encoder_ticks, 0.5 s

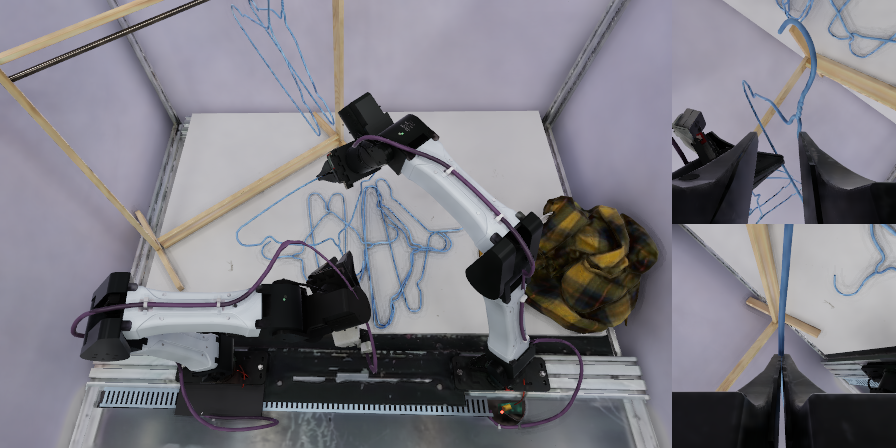R joints 41 116 124 -63 -5 99, 349 76 265, 36 46 -82, -72 -43 -55, 3. L joints -83 71 54 -38 -41 91, 173 37 212, 70 -34 -63, -10 83 -56, 31. Camera -160 16 962, 49 4 -87, 3 -100 -3
2520,3370,3463,1329,1986,3178,3,1104,2860,2658,1614,1582,3080,31

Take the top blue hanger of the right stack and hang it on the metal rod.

2519,3373,3462,1326,1988,3176,0,1157,2888,2608,1676,1594,3170,32
